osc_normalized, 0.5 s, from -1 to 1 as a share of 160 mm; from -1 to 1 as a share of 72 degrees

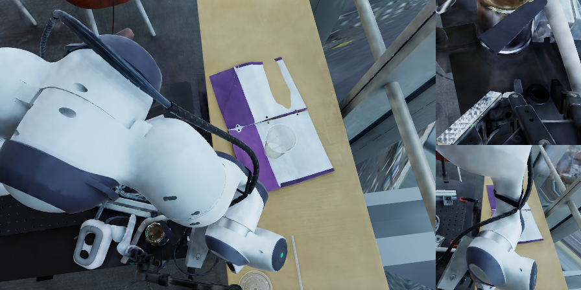R 286 -193 20, -62 26 -74, 29 95 10, 37. Camera 371 -241 913, 3 32 -95, 100 -10 0

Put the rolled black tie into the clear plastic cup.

[0.000, 0.000, 0.000, 0.000, 0.000, 0.000, 0.14]
